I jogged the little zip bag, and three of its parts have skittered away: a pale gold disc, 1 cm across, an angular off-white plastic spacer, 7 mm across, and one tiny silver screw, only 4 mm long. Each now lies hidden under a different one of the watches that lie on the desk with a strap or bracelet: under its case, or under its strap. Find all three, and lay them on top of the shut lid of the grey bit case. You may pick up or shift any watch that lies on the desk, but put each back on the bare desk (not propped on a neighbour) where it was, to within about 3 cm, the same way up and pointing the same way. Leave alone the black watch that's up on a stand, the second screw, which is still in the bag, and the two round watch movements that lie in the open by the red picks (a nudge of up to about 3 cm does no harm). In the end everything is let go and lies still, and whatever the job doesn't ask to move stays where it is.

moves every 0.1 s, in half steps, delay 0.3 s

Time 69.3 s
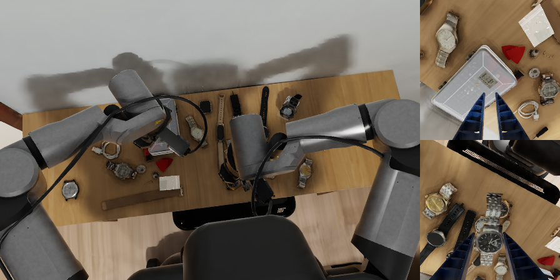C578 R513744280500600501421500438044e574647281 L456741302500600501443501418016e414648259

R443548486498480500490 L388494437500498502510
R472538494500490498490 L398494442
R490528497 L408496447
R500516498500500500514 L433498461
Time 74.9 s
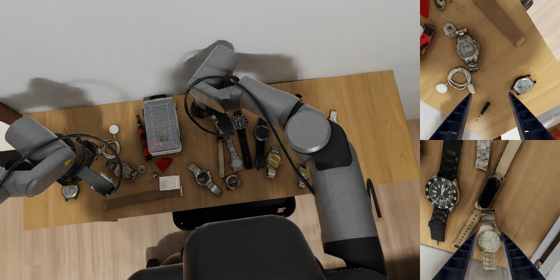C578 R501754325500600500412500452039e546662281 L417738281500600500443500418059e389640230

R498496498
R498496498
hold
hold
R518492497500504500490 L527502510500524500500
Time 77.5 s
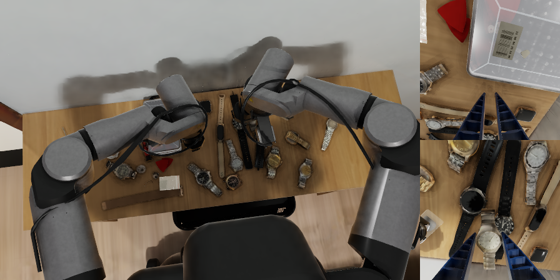C578 R529748319499600500404499471039e578652281 L487753307500600500463500593015e436660269

hold
hold
hold
hold
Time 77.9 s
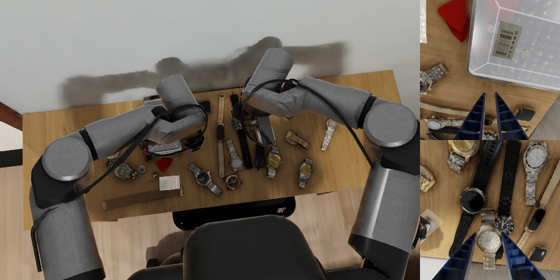C578 R529748319499600500404499471039e578652281 L487753307500600500463500593015e436660269

L502516498
L506532498
L502534494
L500526496
L498514498
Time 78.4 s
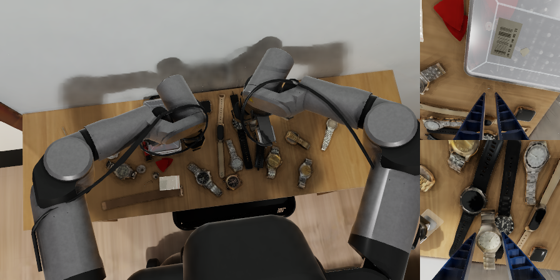C578 R529748319499600500404499471039e578652281 L488755307501600501464500593015e437661269

L498506498
L498506498
L500508498
L498506498500500502495
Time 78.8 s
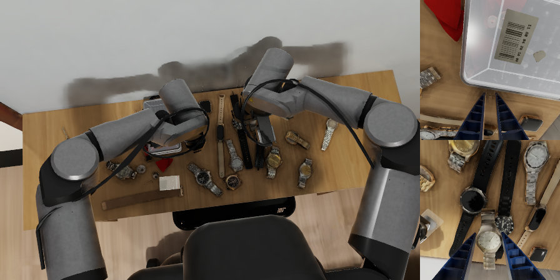C578 R529748319499600500404499471039e578652281 L488758307500600500464500593015e438664269

L500504498500500502495
L498504500500500500495
L498504500500500500495
L498504500500500500495
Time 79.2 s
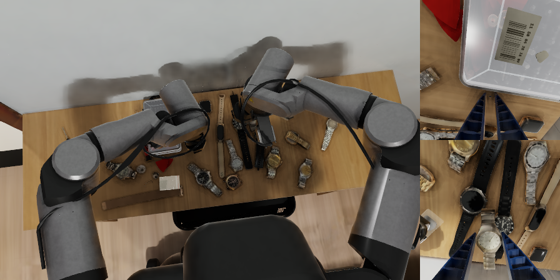C578 R529748319499600500404499471039e578652281 L488759307500600500464500593011e438664269

L496504498500500500495
L496504498
L498502498
L498502498
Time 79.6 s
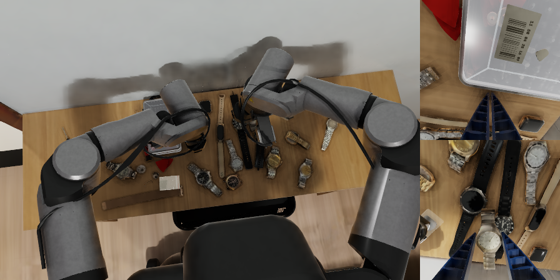C578 R529748319499600500404499471039e578652281 L488759307500600501464500593002e438664269

L496504498498500502508
L496504498
L498502498
L498502498
L498502498
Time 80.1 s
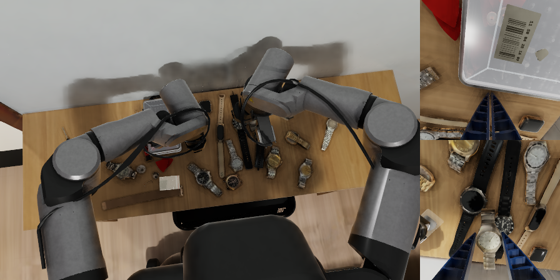C578 R529748319499600500404499471039e578652281 L488759307500600500464500593003e438664269

L498502498
L498474498
L498446498
L492406503502492498500
L484386503502484498500
L435438505502450498500
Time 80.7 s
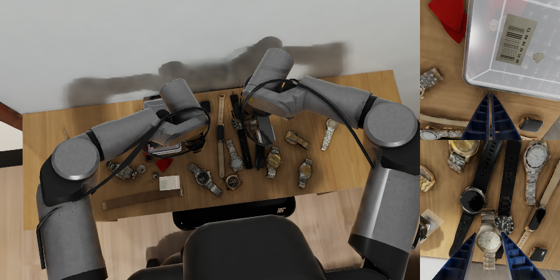C578 R529748319499600500404499471039e578652281 L488754306499600499464500593003e436661269

L393498504502418498500
L386526499498422502500
L410522497498438500500
L450516498500464498500
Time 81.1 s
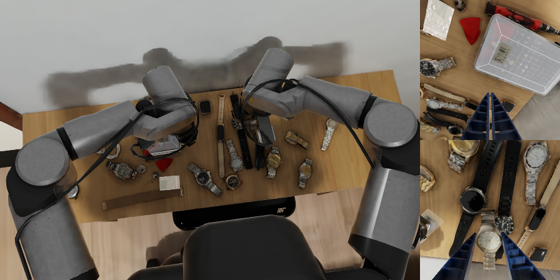C578 R529748319499600500404499471039e578652281 L475742307500600501432500573003e427653267

L472516498500484500500
L496508498
hold
hold
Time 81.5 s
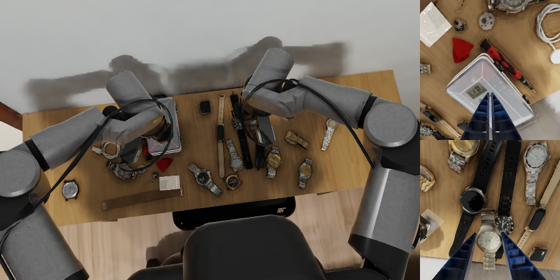C578 R529748319499600500404499471039e578652281 L462746307500600500413500549003e417654263

hold
R472506494500496500490 L500500500500500500514
R445510486500492500490 L500498500500500500510
R406516475500484500490 L490482495500496500500
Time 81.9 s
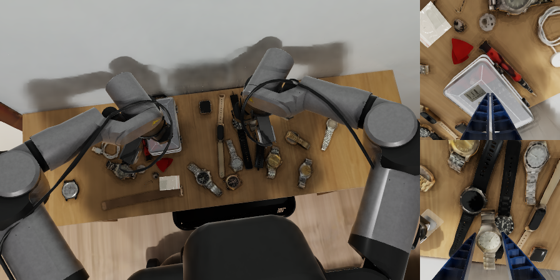C578 R529748319499600500404499471039e576653281 L462747307500600500413500548003e417654262

R388518473500480498490 L479464488500494500500
R378520469500480500490 L436468465500482500540
R382520471500482500490 L398480440500472500540
R406524475500484500490 L375490426500468500532
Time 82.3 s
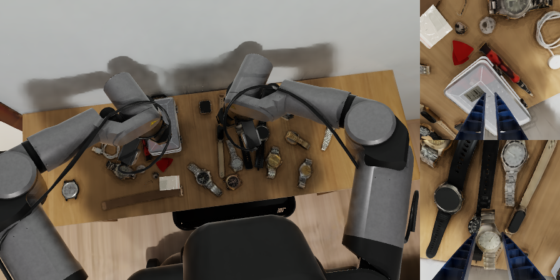C578 R512751315500600500407500462039e566655283 L459743306500600500411500546013e412652259

R427526480500488500490 L377490427500466500513
R463526491 L383492429500468500500
R486524493 L391492434498470500500
R502516498500500498514 L416494446498476500500
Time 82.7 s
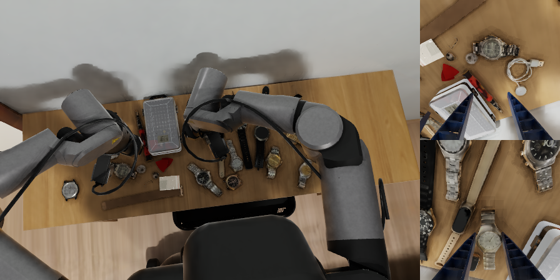C578 R492755310499600500412500452039e550660282 L436740293500600501403500525059e398645245

R500508498500498500509 L441496461500484500500
L473498480500492500500
L492500493
hold
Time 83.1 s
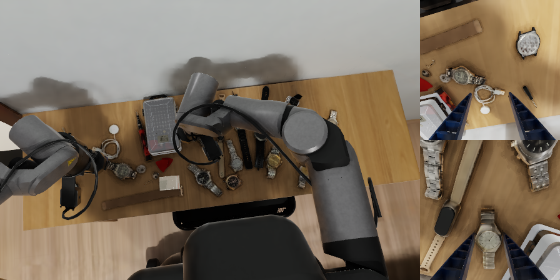C578 R491758310499600501412500452048e546662281 L418738282500600501400500508059e389640230

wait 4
R500480500 L510506499498480500500
R500460500 L522514500498460500500
R519434489500506500512 L534522501500440500500
R542422475500512500512 L544526499500422500500
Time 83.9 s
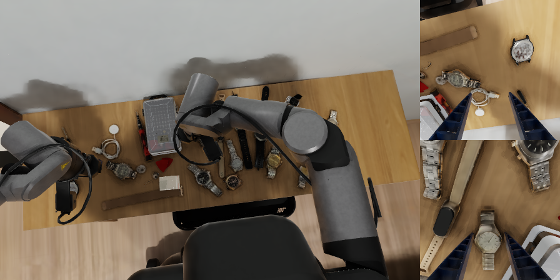C578 R491758309500600500413500451048e548660282 L418739281500600500400500499059e388640229

R573436459500516500506 L552528500500418500500
R592454445500518500500 L552530500500416500500e514542533
R590468447500516498500 L546530499500424500500e512546529
R578472454500516498500 L544532497500430498500
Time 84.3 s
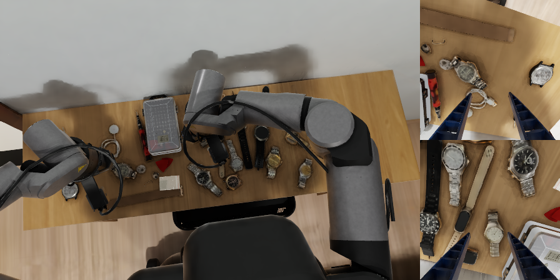C578 R499744304499600500409499459059e558652283 L426744281500600500417500445059e391645234

R557478466500512500500 L530530500500450500500
R542484477502508500500 L518526501500470500500
R521492490 L506516500500484500500
R506498496 L500506500
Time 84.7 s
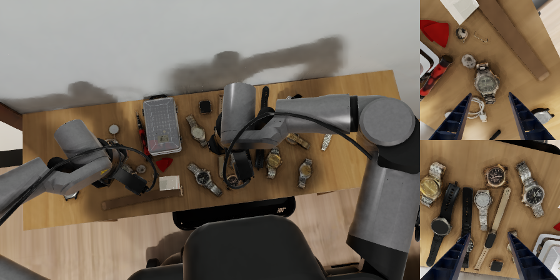C578 R515739294500600500405500470059e574645282 L435750281500600501454501411059e393651240

hold
hold
L498506500
L498512498
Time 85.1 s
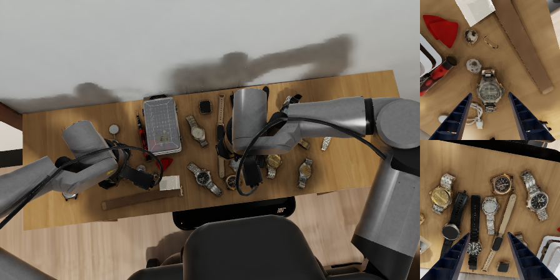C578 R518738292500600500404500471059e579644280 L436752281500600500460501408059e394654242

L498524498
L498534500
L500528498
L500520498
L500510500500500500478
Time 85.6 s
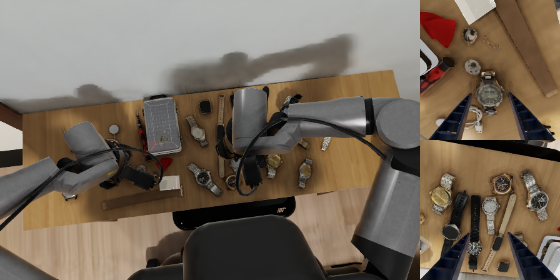C578 R518738293500600500404500472059e579644280 L436757281500600501461501408059e395656242

L498504498498500502478
L498500500500500500488
L500500500500500500490
L500500500500500500490
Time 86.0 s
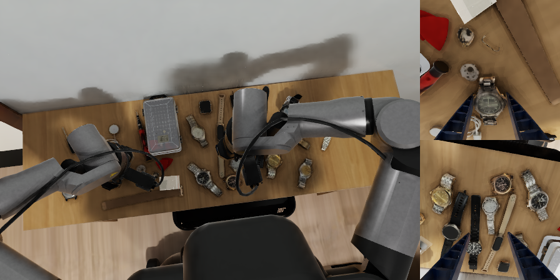C578 R518738293500600500404500472059e579644280 L436759281500600500461500408047e395657242

L500500498500500500490
hold
L484486493
L469472488
L443474482
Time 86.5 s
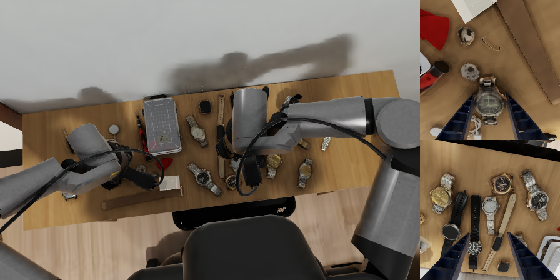C578 R518738293500600500404500472059e579644280 L436759281500600501461501408047e394656241

L428482476
L440490475
L459494481
L483498493
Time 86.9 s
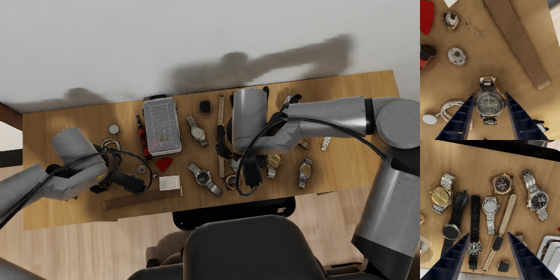C578 R518738293500600500404500472059e579644280 L424754276500600500460500408047e390652235

L494498498
hold
hold
L497496518
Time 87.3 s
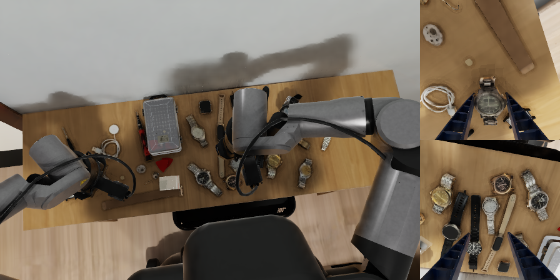C578 R518738293500600500404500472059e579644280 L420754275500600500461500408047e388649231

L489492535
L489506541
L491526535
L497530518
L498522504
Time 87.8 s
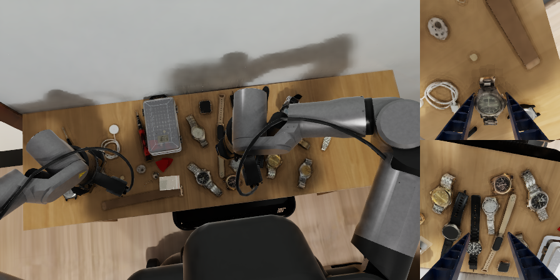C578 R518738293500600500404500472059e579644280 L418754280500600500461500408047e389650232

L500510502500502500514
L500504502500502500509
hold
hold
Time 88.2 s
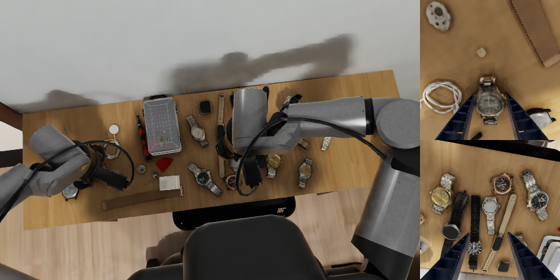C578 R518738293500600500404500472059e579644280 L418759281500600500460500408051e390653235

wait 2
L500478500
L500456500
L506420502502508500500
L512400501502514500500
